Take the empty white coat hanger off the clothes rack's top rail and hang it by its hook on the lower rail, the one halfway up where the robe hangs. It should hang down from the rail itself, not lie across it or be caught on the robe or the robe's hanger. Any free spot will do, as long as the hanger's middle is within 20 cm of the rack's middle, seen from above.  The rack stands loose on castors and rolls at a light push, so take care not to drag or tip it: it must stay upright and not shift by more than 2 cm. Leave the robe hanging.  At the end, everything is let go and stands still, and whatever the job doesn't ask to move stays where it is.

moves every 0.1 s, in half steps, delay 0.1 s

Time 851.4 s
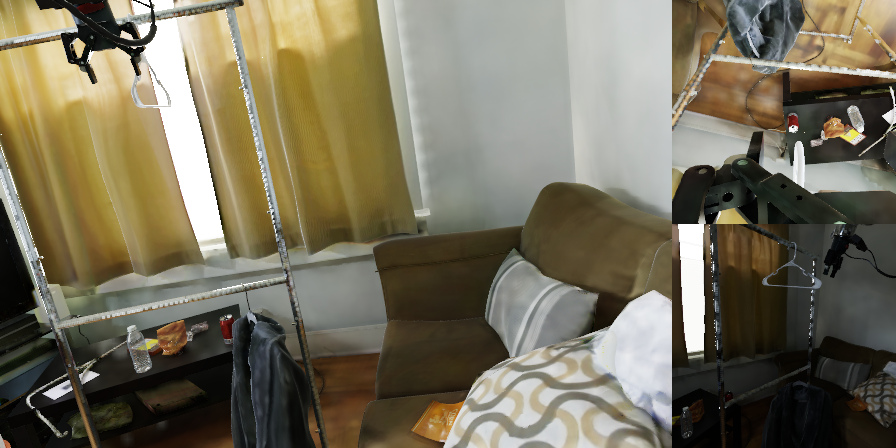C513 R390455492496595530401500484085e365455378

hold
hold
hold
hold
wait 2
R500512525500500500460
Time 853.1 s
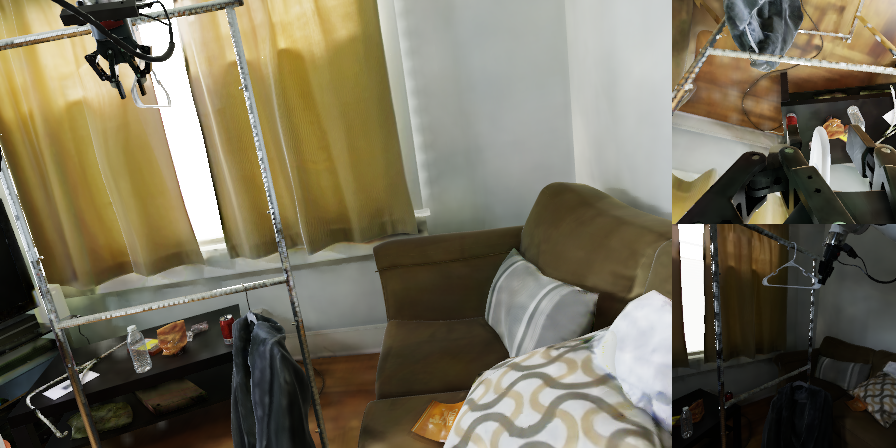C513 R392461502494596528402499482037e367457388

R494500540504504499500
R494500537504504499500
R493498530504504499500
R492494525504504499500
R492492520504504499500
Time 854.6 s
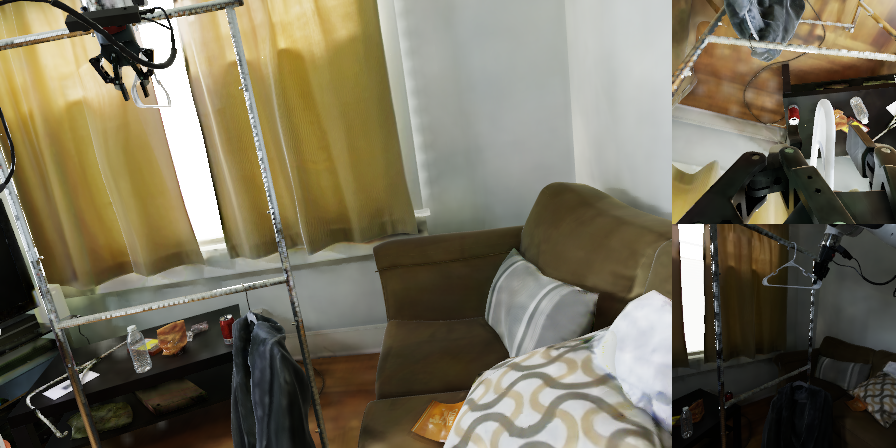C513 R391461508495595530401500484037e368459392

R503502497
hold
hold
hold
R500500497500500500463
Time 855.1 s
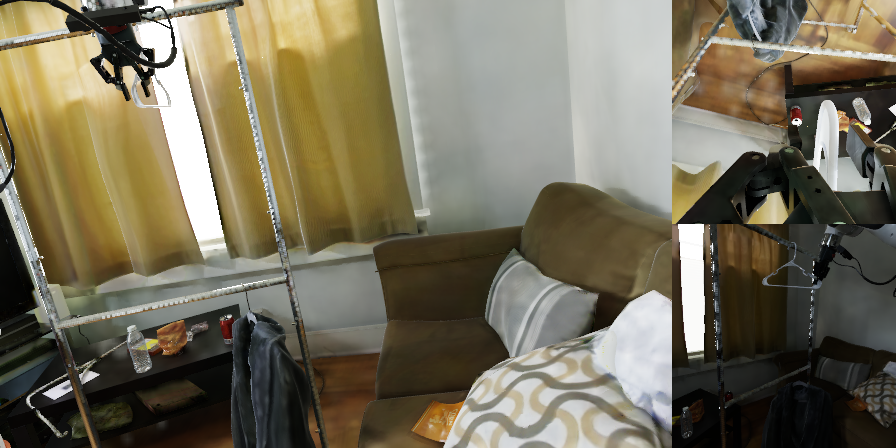C513 R391461508495595530401500484037e368459392

R500500497500500500463
R500500497500500500465
R500500497500500500475
R500498497500500500484
R500498497500500500493
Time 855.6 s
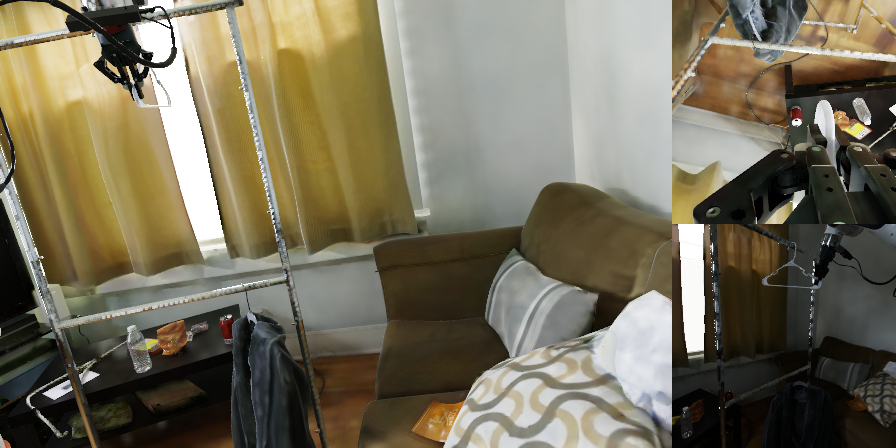C513 R391461508495595530401500484007e368459392

R500498497500500500493
R500498497500500500493
R499482504504500501493
R497466508510500501493
R497450514514500503493
R496440518518500504493
R494452514514500506493
R494468511509498506493
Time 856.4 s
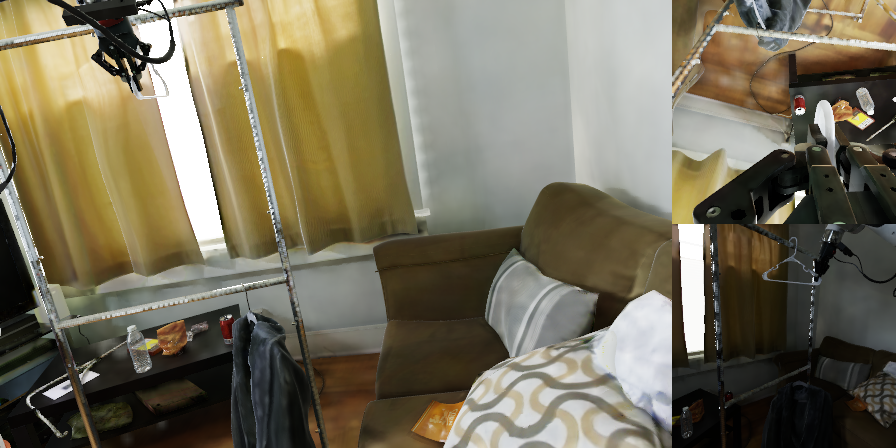C513 R391456509497594535401502484007e368459392

R496484510504498507493
R496492510504498507493
R497494511501498507493
R499494510501498507493
R500496508
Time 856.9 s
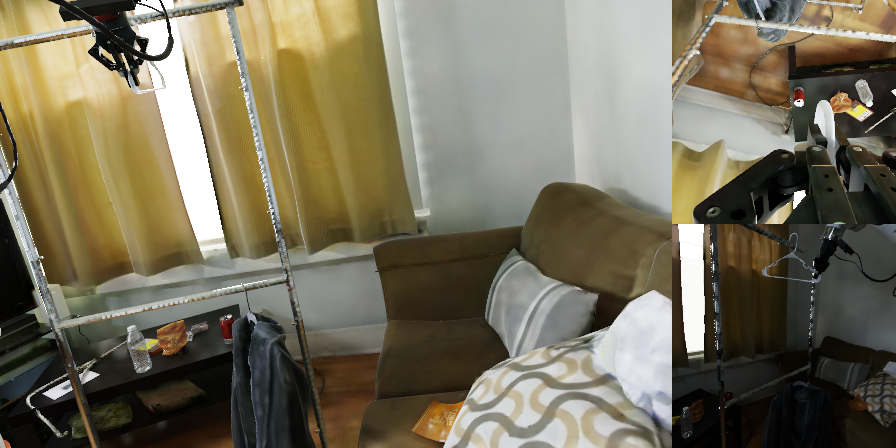C513 R390453510495592538401502484007e368459392

R501498504
hold
R499500496
R499500493
R500500494
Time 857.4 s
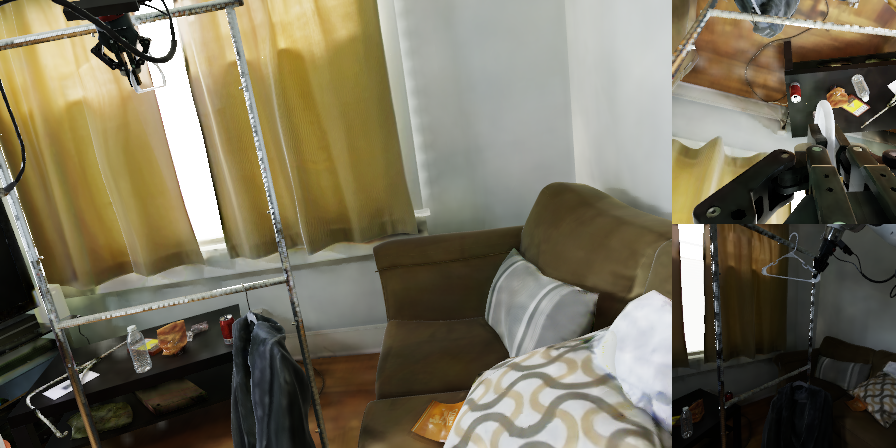C513 R391453511494592538401500484007e369460394

R499500496
hold
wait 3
R501496470
R500492441
R501488414497500500493
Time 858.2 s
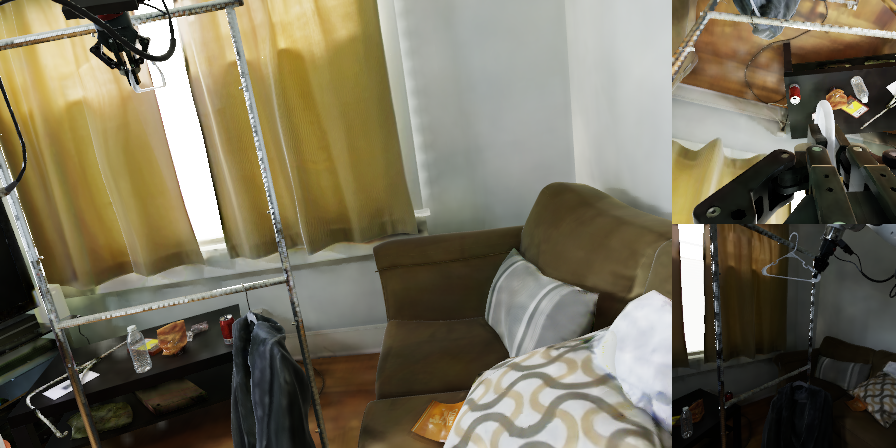C513 R391452510494592538401500484007e369459392

R497498390493500499493
R493510380490500499493
R490524380486500497493
R485546387482500496493
R487564394477500494493
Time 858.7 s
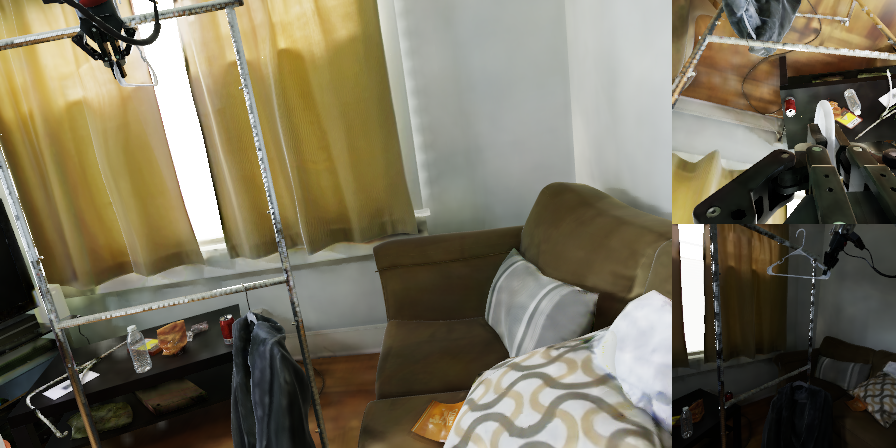C513 R389451493493594533401498484007e366456381

R486574401475500492493
R481584408473498490493
R476588414472498489493
R471588418473498487493
R470590422473498487493
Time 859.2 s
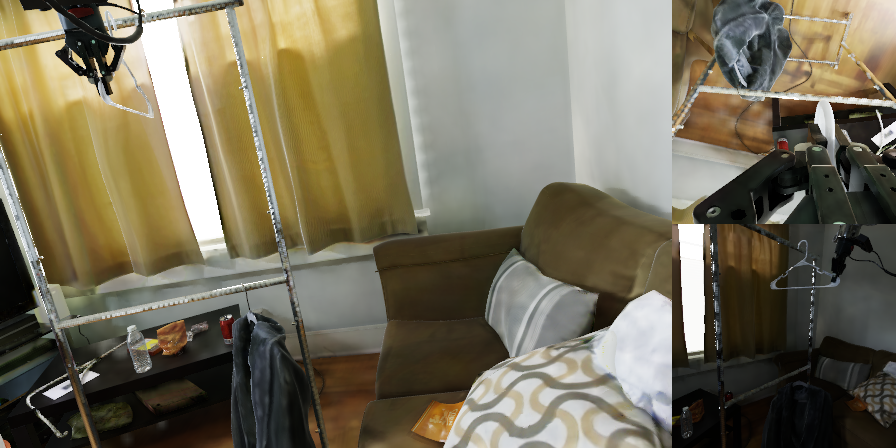C513 R386462480493598519401497483007e363454371

R467592425473500487493
R467592428473502487493
R466594432475502489493
R466594435476502487493
R464594436476502487493
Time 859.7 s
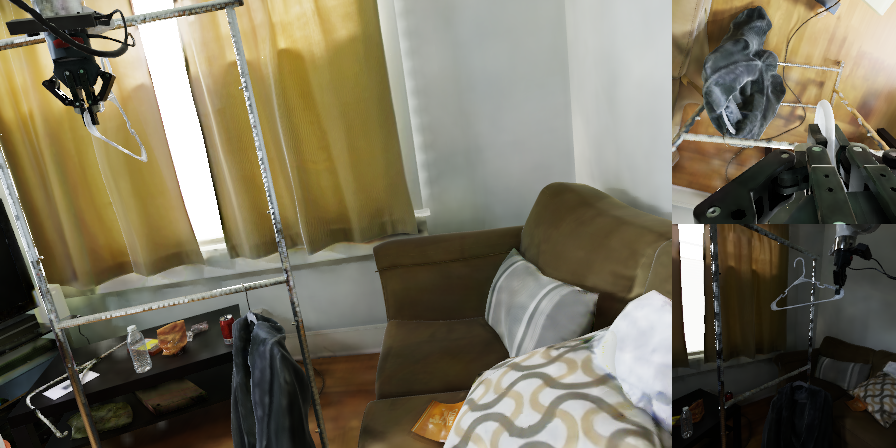C513 R380476470496600502402496481007e360454365

R464594439477502486493
R463594441479502487493
R464594442480502486493
R466594446482502487493
R467596451483502486493
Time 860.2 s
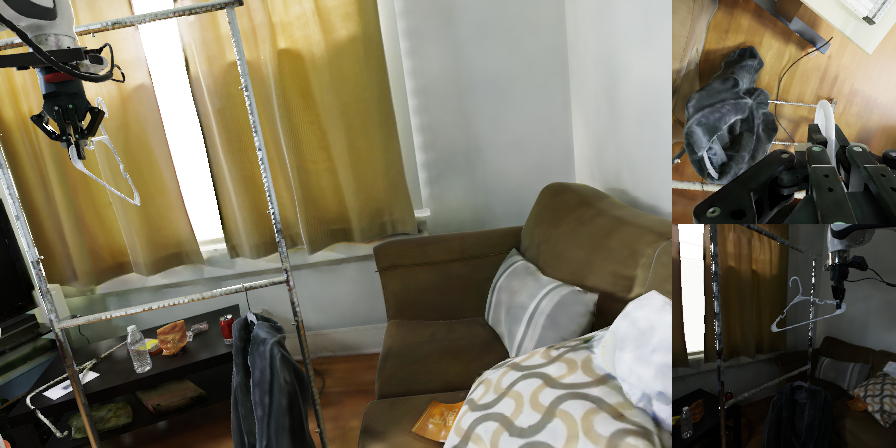C513 R371492462498599486402495481007e358454361

R469596455486502486493
R470598459489502486493
R472598463491502486493
R472598466494502486493
R472600469497500486493
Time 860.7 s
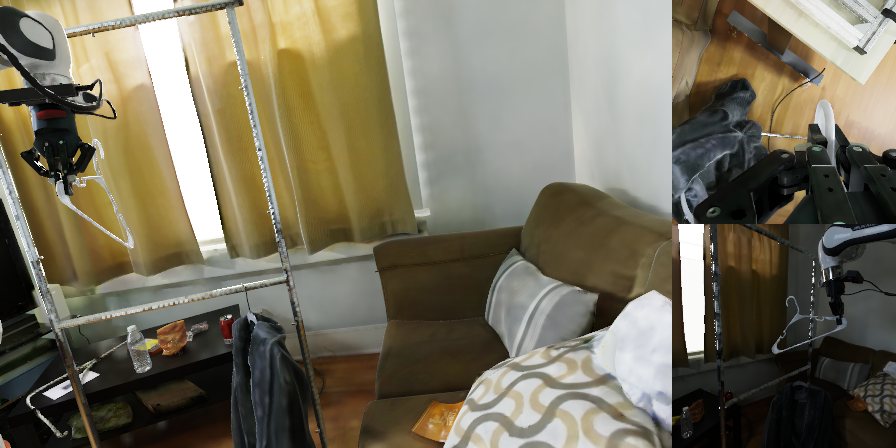C513 R363509455500596472402495481007e356454359

R473602470499500487493
R473602470499500487493
R474604472501502490493
R473604473503502492493
R473604476504502493493
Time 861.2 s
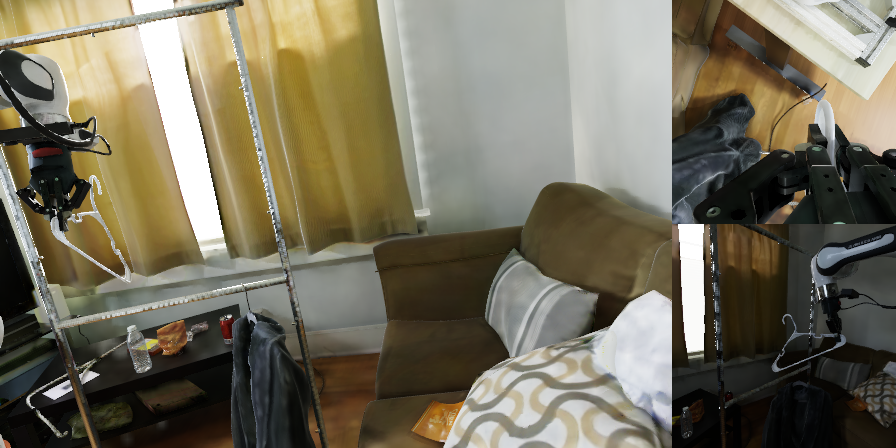C513 R358525452503594467402496480007e355454357

R473606476506502494493
R474606477507502493493
R474606477508502494493
R476606482508502494493
R477606483511502494493
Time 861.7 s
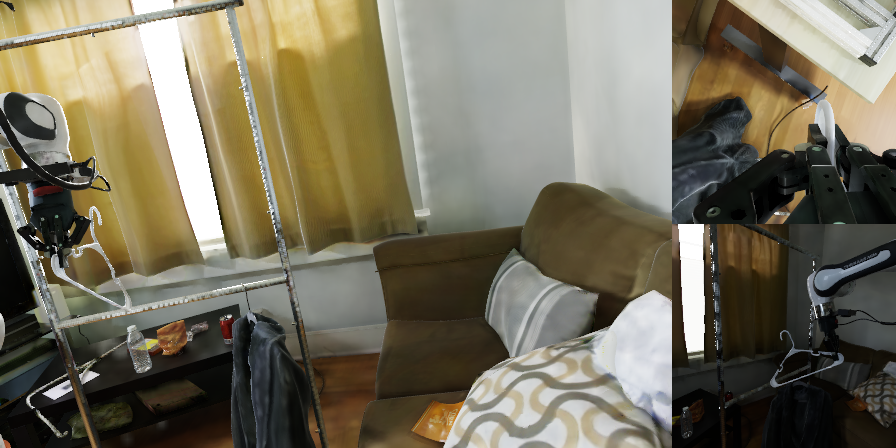C513 R353542450504594466402497480007e355454357

R480606486513502496493
R482608490513500496494
R484610493514500497493
R484610496514502497493
R486612500514502497493
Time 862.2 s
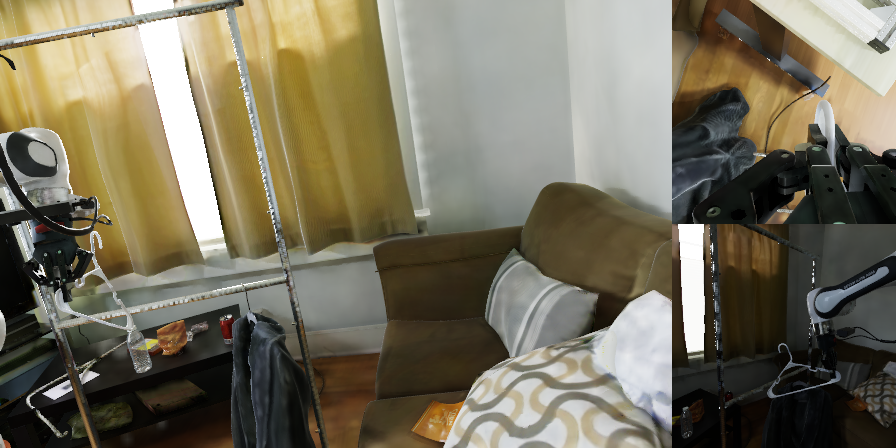C513 R350560450504596471402498480007e354454358

R487610504514502497493
R489610506516502499493
R489610511517500500494
R489608514517500500494
R489606514517500500494
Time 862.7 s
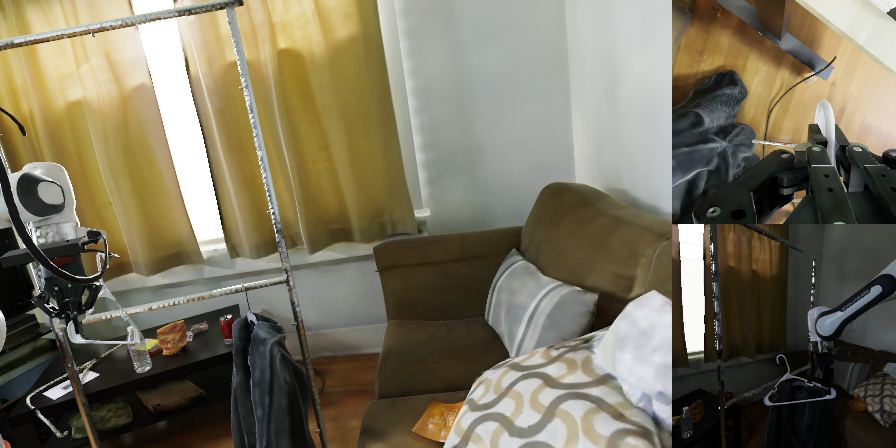C513 R349579452503597478402498480006e355454364

R487604518518500499494
R489604523520500500494
R490602524520500500494
R494602528520500500494
R494600531521500499494
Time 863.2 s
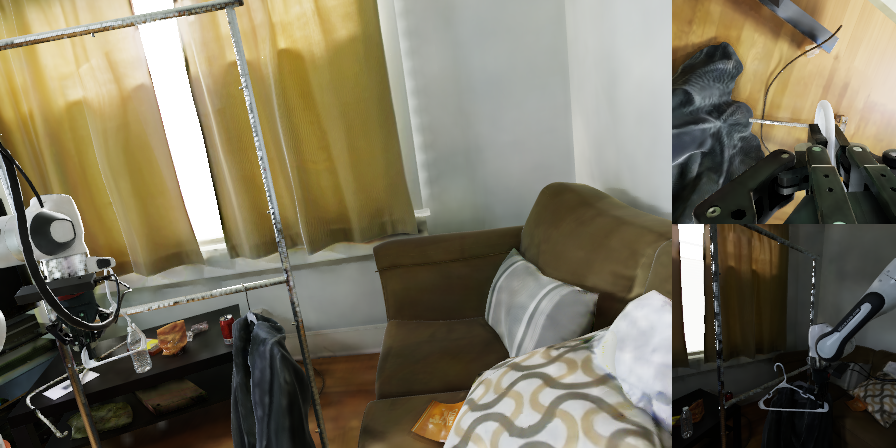C513 R347596458500599488402497481006e356455376

R497598534521498499494
R496596538521498499494
R497594542521498499494
R495592545523498500494
R493590552523498503494
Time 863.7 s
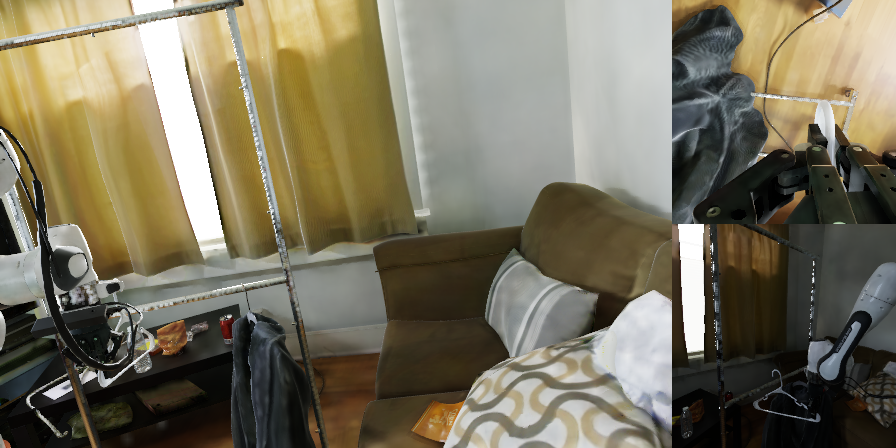C513 R346613466499600500402499482006e359459394

R487586558521498504494
R482584561521496504494
R476580567521496504494
R471576569524496504494
R471572572524496504494
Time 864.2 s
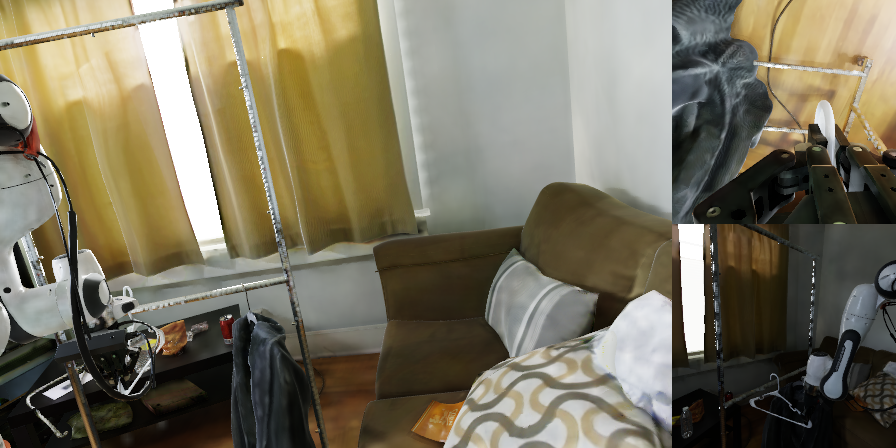C513 R347628478497599513402500483006e361469412

R469566576524494504494
R469560579521494504494
R471554584521494504494
R473546581517496503494
R475540576511496503494
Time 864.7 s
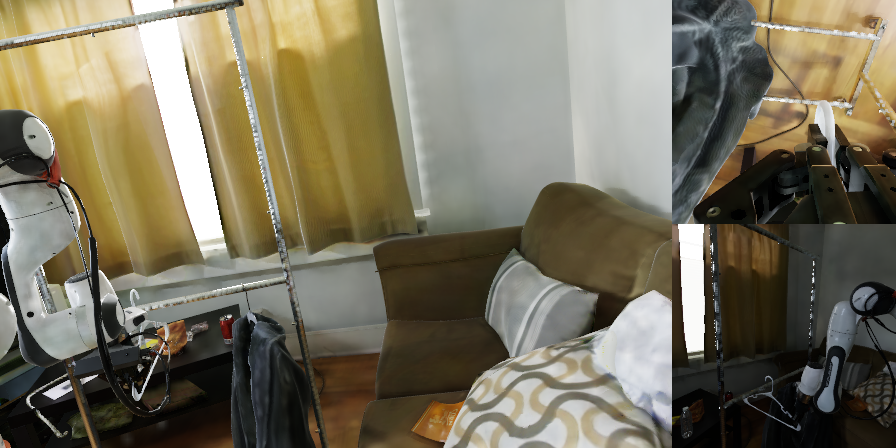C513 R345639492496597525402500482006e356482426

R475526554508496503494
R476530535506496503494
R477534517504496501494
R479536507
R477534503
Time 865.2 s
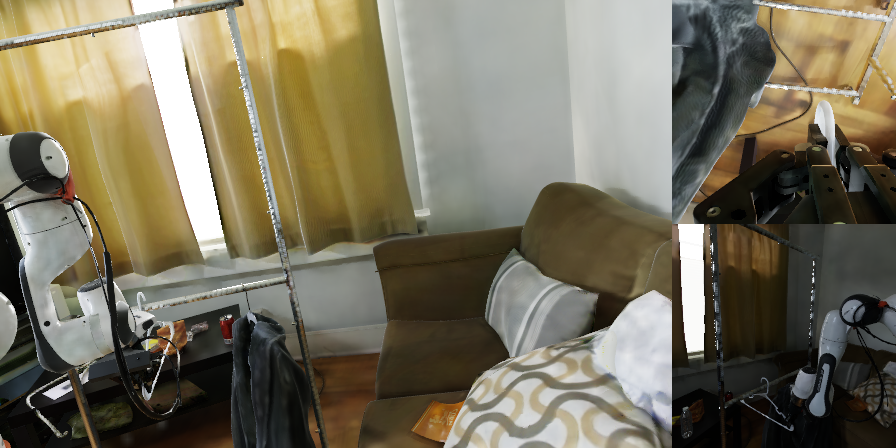C513 R345646501496596527402501482006e355490432

R477528503506496503494
R479522504506496503494
R479516504506498503494
R480514503
R482512501
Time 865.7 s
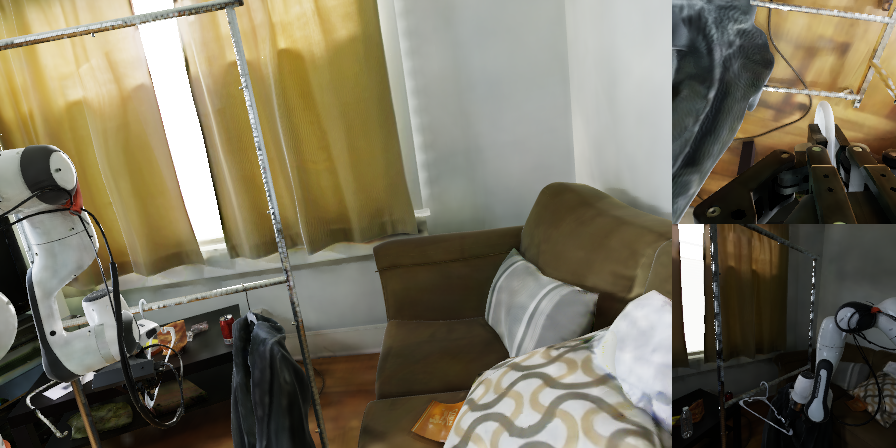C513 R344652502495596527402500482006e355496436

R482512501
R482508499
R482504496
R483500494
R482498493
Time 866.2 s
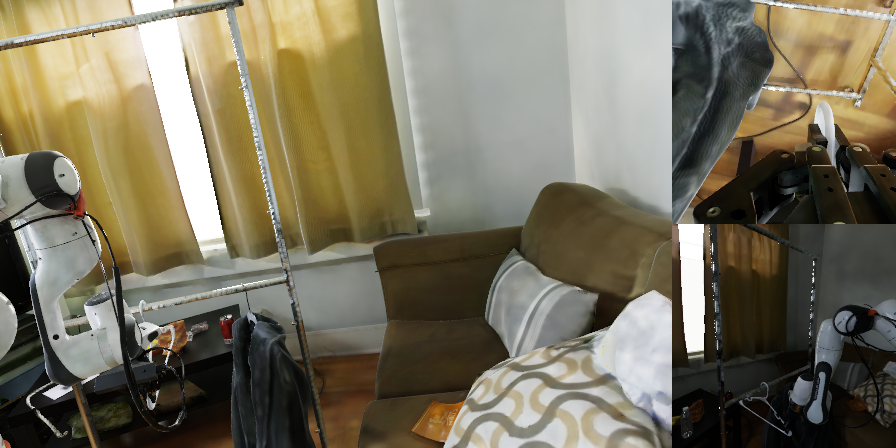C513 R344655504495596528402500482006e354498437

R482496493
R484496493
R487494493
R496494493
R501494493
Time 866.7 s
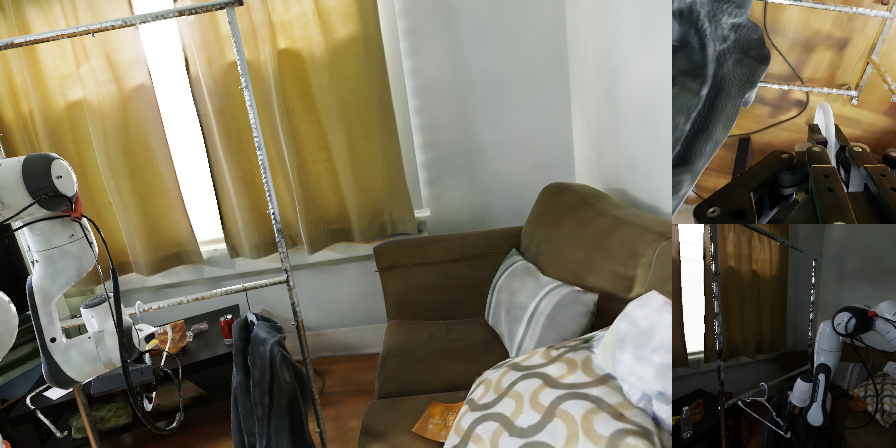C513 R341655503494596529402500481006e353499437

R504494496
R504494496
R501494499
R500494497
R499494499
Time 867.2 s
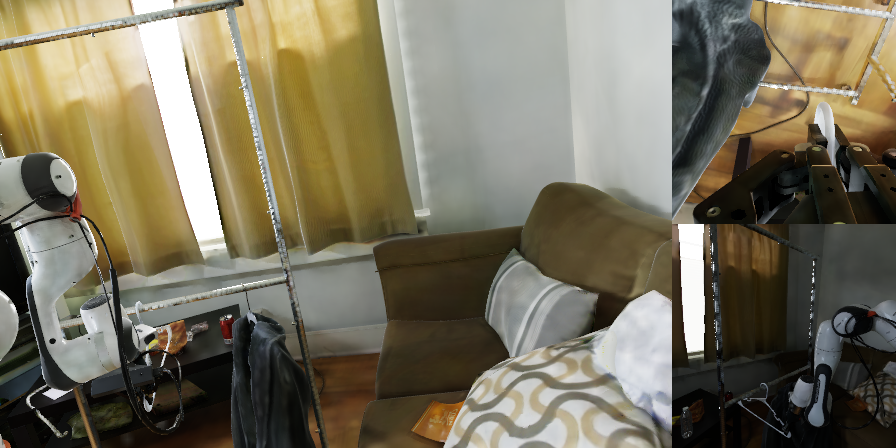C513 R342655503494595529402500481007e352499437

R499494499
R499494499
hold
hold
hold
hold
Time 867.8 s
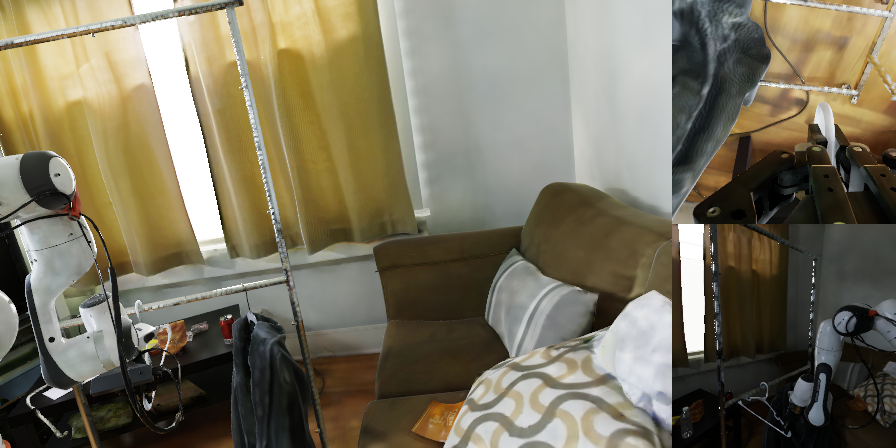C513 R342654503494595529402500481007e353498437

hold
R500502500499498499540
R500502500499498499540
R500496497499498499540
R501492496499500499540
R504462476497500500540
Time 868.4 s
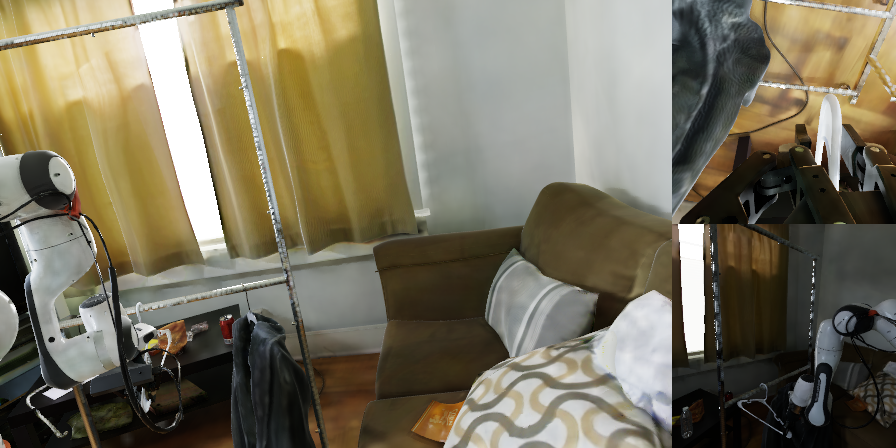C513 R342654503494595529402500481035e353496436

R507432459497500500540
R511396438497500500540
R514368421499500499533
R515392433499500499524
R514428449496500499515
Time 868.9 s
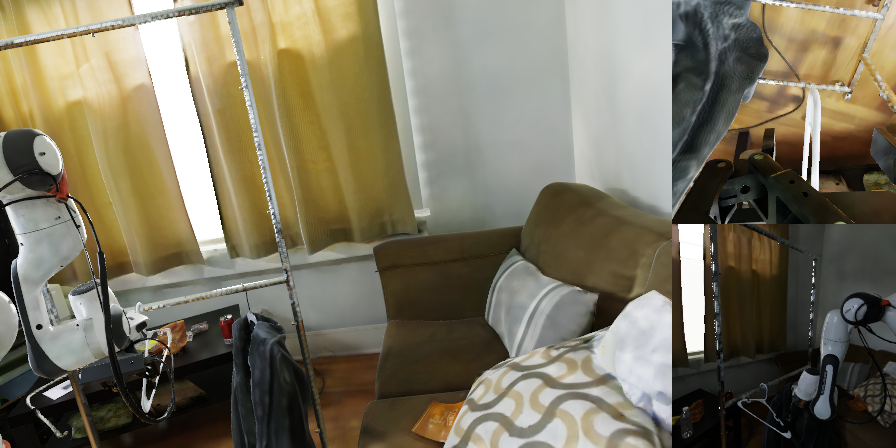C513 R342639496493595530402499481078e354486429

R514464469496500499506
R513490484
R507502493
R506506497
R503504500
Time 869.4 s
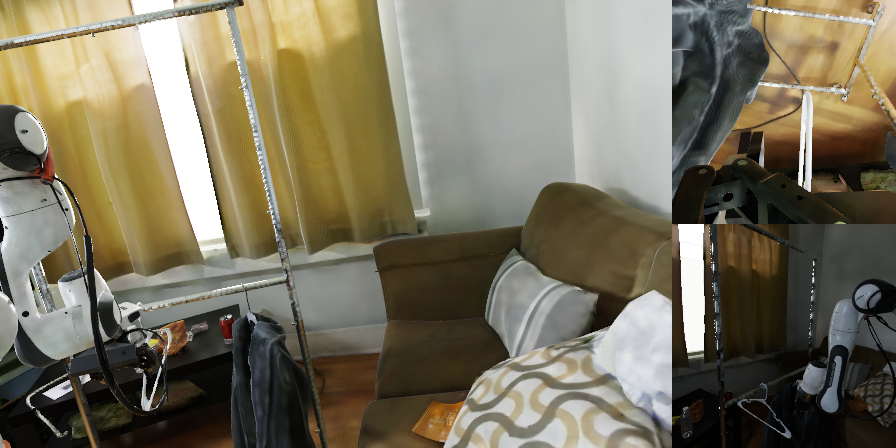C513 R343634492494595529402499481085e355479423

R503502503
R501502504
R500500506
R500500506
R499500504
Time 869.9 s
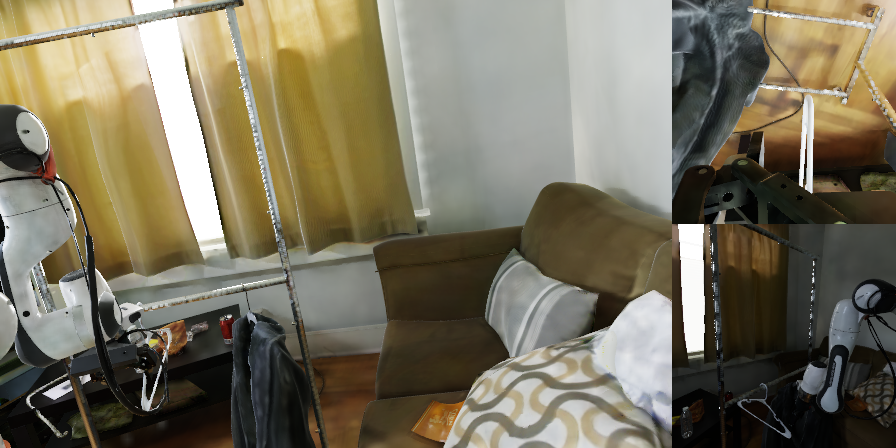C513 R344635491494596528402499481085e356479423

R499500504
hold
hold
hold
hold
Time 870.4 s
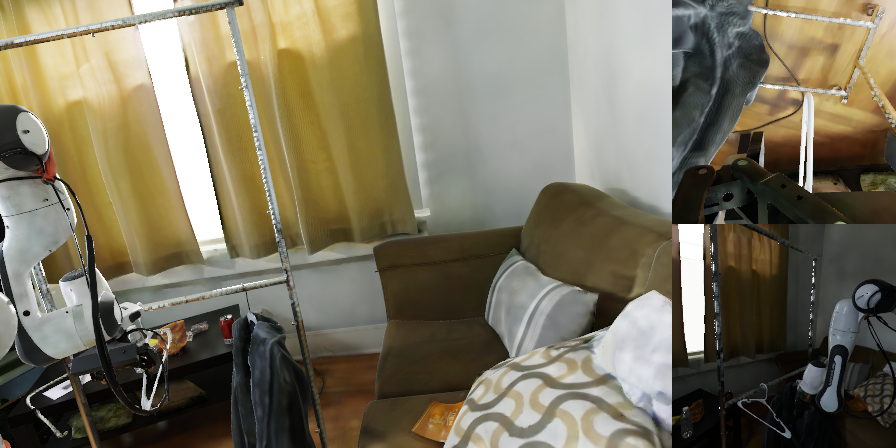C513 R344634492494596529402499481085e356479423

hold
hold
hold
hold
hold
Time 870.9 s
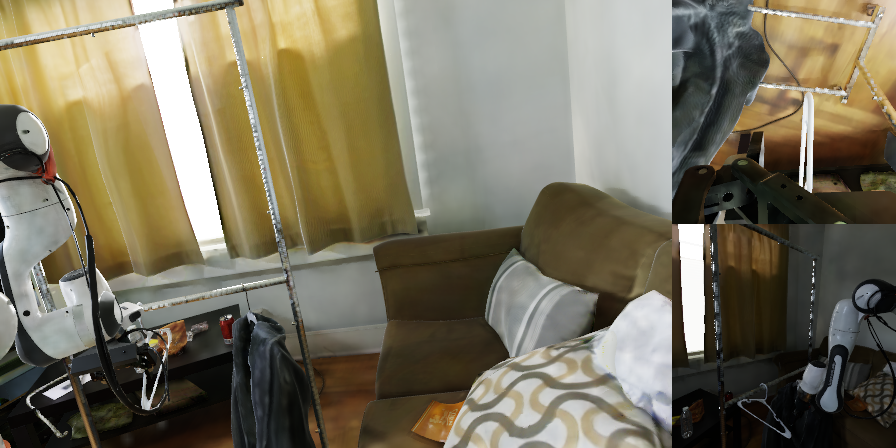C513 R344634492494596529402499481085e356479423

done
